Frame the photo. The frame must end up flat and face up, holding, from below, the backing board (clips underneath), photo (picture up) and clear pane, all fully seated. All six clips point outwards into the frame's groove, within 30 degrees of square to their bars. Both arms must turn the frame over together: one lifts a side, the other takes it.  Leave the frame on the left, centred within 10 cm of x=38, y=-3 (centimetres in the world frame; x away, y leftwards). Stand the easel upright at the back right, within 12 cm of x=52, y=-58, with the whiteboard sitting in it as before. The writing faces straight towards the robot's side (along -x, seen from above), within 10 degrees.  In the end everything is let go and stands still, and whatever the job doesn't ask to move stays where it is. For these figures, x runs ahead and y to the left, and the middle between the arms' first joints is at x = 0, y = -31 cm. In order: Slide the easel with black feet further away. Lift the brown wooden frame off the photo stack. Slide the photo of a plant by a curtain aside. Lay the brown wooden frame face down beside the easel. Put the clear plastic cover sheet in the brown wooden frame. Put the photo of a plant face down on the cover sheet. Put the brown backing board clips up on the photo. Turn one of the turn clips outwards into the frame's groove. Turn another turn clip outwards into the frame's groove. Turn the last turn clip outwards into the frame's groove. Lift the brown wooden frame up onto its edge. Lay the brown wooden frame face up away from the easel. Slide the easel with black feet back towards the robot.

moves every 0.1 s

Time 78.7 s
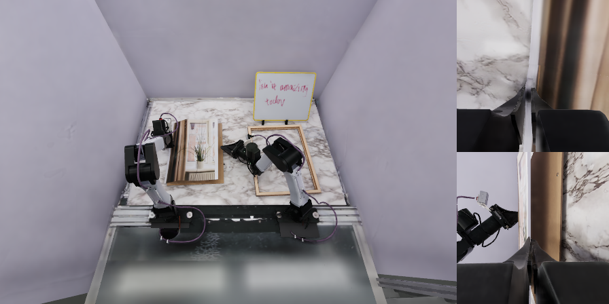C560 R493728390428515568521598501002 L417735398490578562599503511009

L515500499499505493492
L514500500500505493492
L514500500500504494492
L513501500500504494492
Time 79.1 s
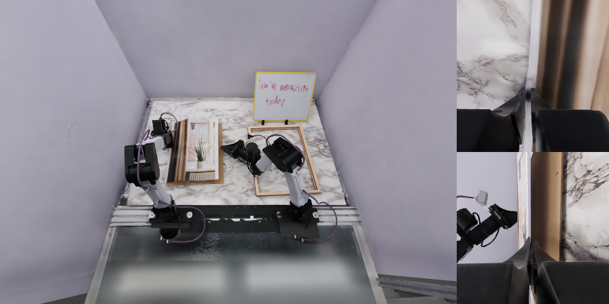C560 R493728390428515568521598501002 L417735398492578561599502510009

L512501500500504495492
L512501500500504495492
L512501500500504495492
L512501500500504495492
L512501500500504495492
L512501500500504495492
L512501500500504495492
L511501500500504495492
L511501500500504495492
L511501500500503495492
L511501500500503495492
L511501500500503496492
L511501500500503496492
L510501499500503496492
L510501499500503496492
L510501500500503496492
R503497498499500496499 L509501499500504496492
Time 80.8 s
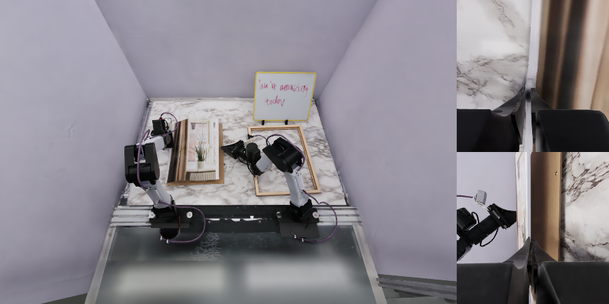C560 R493729390428516567521598500002 L418735398493579561600501510009

R506496496497499491499 L507501499500504496492
R514484496497499489499 L505501499500503496492
R521469497499498488499 L501501499500503497492
R520470498500499490498 L498501499
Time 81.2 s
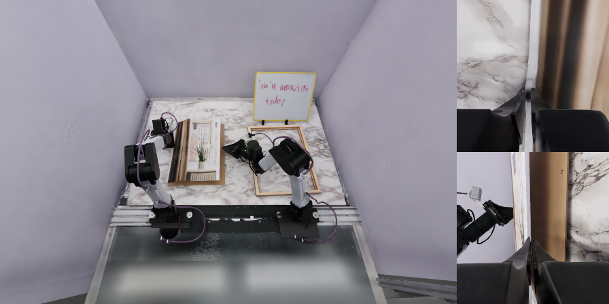C560 R495725387427523565529596499003 L421735398500579562600496506009

R528475500500500491498 L493501498
R538481504499502490499 L489502498500498503492
R537486506499504491499 L487502498500497504492
R541480508500505490499 L485501498500497505492
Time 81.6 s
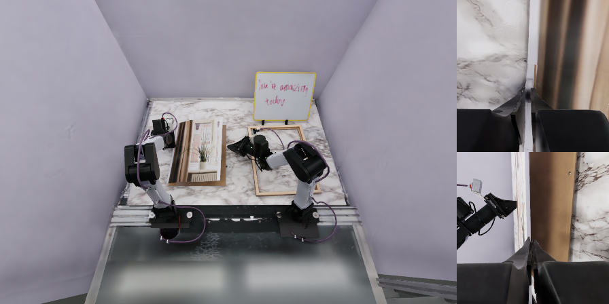C560 R502719385426529561536593500002 L423735398504579561600493503009

R541476509501506489499 L484501499500496505492
R536480509501507490499 L485501499500496505492
R537476509501507489499 L487501499500497505492
R536474509502507487499 L488501499500497505492
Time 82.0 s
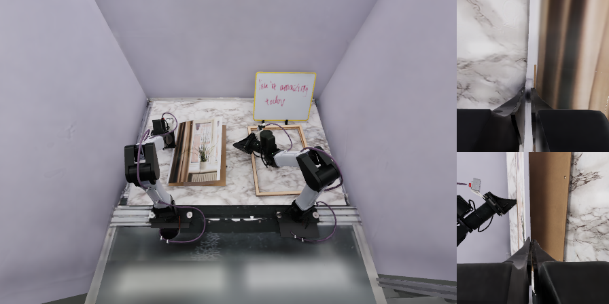C560 R510714384428535560544590500002 L423735398504579561600493503009

R538469509502507485499 L488501499500497504492
R539463511503508483499 L489501499500497504492
R538461512503508482499 L489501499500497504492
R539462511503508481499 L493501499500499503492
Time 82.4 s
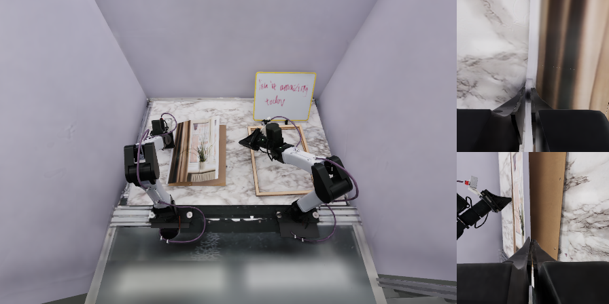C560 R517704384432543559555584502002 L420736397500580561600496506009

R541462511504509479499
R542462510504509477499
R544461510504510475499 L500499500
R545460510505510473499 L501500499500500500492
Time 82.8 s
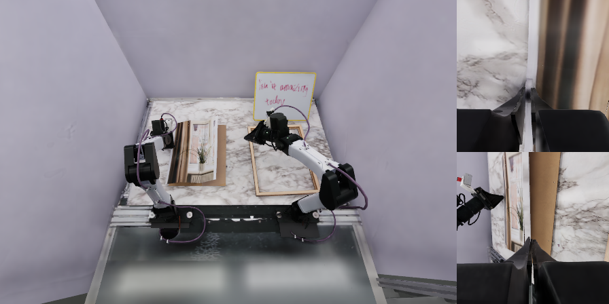C560 R523694384438553558567574505002 L420736397499580561600497505009

R544456509507510473499 L500496499
R542453509508509473499 L500493499
R537464509508510479499 L500493499
R540470503507510482499 L498489500
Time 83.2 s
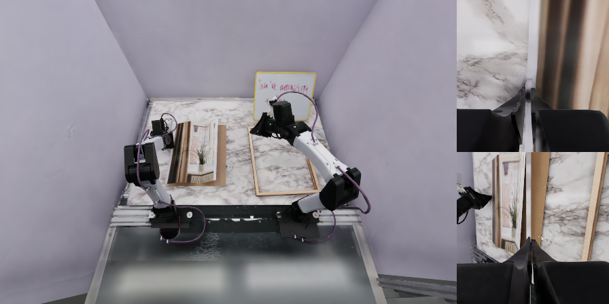C560 R528683384447561559579561508002 L420736397499580561600497505009

R544478498505510484499 L498485501
R545470493505510485499 L498484501501500500514
R547462491505510486499 L498484501
R543454491506509489499 L499484502502500500513
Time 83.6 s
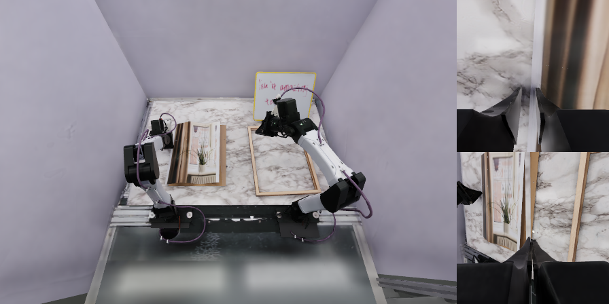C560 R534678381453566558584553508002 L418736397497580559600498507021

R540450492507509492499 L504483503
R541449493509508494499 L505484502501502498500
R542450492510507496500 L506485500
R546454494511507499500 L506480500500502498500
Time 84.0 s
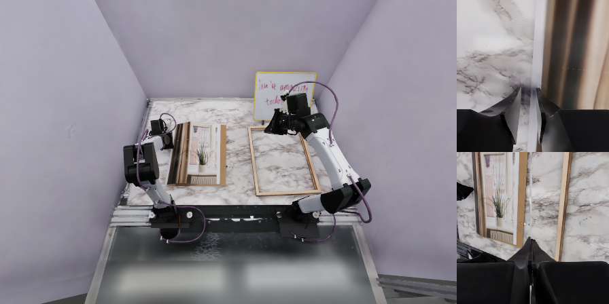C560 R543671377458570558588547507001 L418736396497581559600499507021

R548457494512506501500 L507474499
R548464494511506501500 L507465500501502497500
R545469494511505501500 L507456504503502497500
R542473494510503501500 L505445513507499497500
